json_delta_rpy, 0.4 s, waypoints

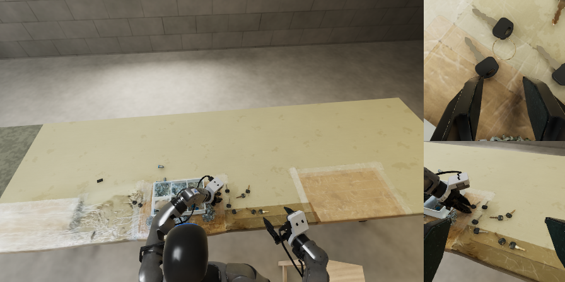R 164 -277 232, 88 37 -29, 37 -93 -5, 82. L 351 -97 17, 32 -51 -80, -81 -58 5, 35. Camera -114 -61 963, 65 -2 -76, -7 -100 -3

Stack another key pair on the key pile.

{"right": {"position": {"x": 0.0, "y": 0.1, "z": 0.0}}, "left": {"position": {"x": -33.3, "y": -24.4, "z": 13.2}, "rotation": {"roll": -5.6, "pitch": -6.5, "yaw": -28.1}}}
